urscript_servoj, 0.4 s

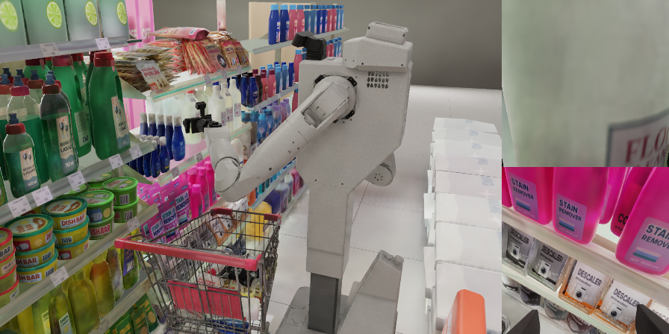R joints 28 -5 -11 127 16 -29 41, 430 -222 -432, 79 38 -49, 49 -86 12, 51. L joints 42 27 -57 -100 50 12 -22, 695 -83 -206, 83 -55 -1, -55 -83 1, 89. Camera -331 1674 301, 36 -87 -34, -92 -38 0
servoj([0.4873, -0.0895, -0.1868, 2.2162, 0.2724, -0.5036, 0.7217]) # right
rq_move(110) # right
servoj([0.7390, 0.4793, -0.9942, -1.7445, 0.8796, 0.2039, -0.3789]) # left
rq_move(3) # left

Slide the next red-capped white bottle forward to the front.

rq_move(107) # right
servoj([0.7601, 0.4513, -0.9974, -1.7024, 0.8758, 0.1947, -0.3599]) # left
rq_move(1) # left
